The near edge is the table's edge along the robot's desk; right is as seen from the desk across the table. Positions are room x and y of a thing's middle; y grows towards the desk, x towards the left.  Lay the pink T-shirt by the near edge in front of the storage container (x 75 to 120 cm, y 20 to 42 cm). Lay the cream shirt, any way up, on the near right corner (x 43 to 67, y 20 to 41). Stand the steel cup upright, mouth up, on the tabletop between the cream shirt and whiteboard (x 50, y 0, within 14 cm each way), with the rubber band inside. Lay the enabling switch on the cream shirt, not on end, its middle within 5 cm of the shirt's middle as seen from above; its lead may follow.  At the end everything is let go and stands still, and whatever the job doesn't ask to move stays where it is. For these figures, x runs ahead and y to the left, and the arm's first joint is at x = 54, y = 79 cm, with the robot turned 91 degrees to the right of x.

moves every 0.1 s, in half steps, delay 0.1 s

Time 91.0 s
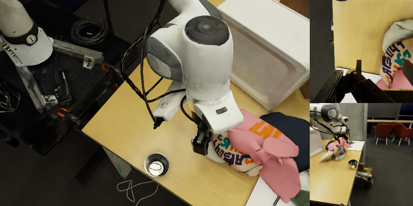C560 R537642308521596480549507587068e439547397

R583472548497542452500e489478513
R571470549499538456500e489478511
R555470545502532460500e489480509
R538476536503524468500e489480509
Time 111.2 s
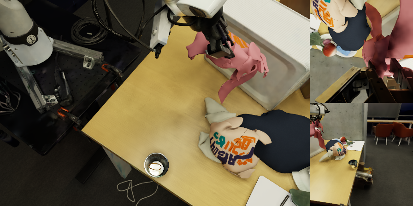C560 R544597350562578501507493600031e406515405

R415506587495448494490
R417510587495450494490
R418514583497454494490
R422528580497460494490
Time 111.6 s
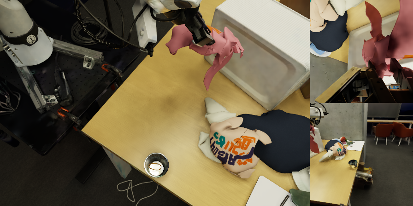C560 R533600364560578515479497598031e398512408

R424540578497466494490
R427558574499474494490
R429572570499480494490
R432588565502488496490
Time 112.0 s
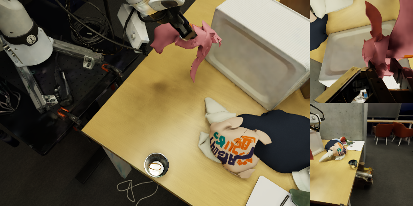C560 R524608376557578525460499592031e393510411

R438602561500494496490
R441612554
R445620552498504496490
R454622541498506496490
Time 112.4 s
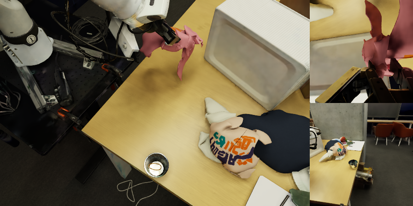C560 R515623388556577531454498589031e393509412

R461624530496508498490
R477612510496508498490
R489602495496508500490
R500580484496506500490
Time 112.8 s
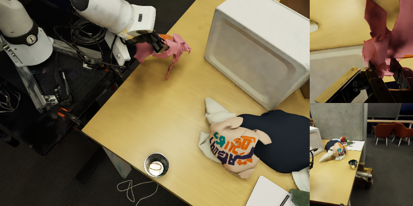C560 R508640396557576531454498589031e398511412

R506562477496508500490
R514538476496508498490
R515522474496508498490
R512516477496508498490
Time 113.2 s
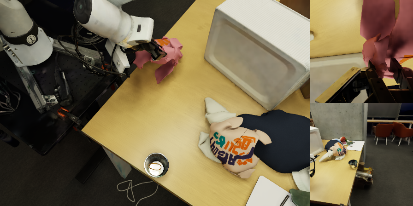C560 R507648397557576531454498589031e403513410

R510514477496508500490
R510514477496508500490
R510514477496508500490
R508512481496506500490
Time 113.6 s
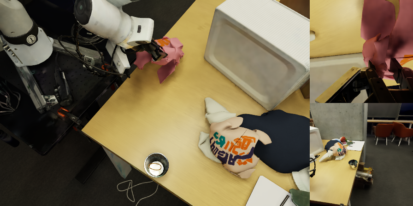C560 R508648396557576530455499589031e404514410

R507510485
R505504491
R504498496
R500496498
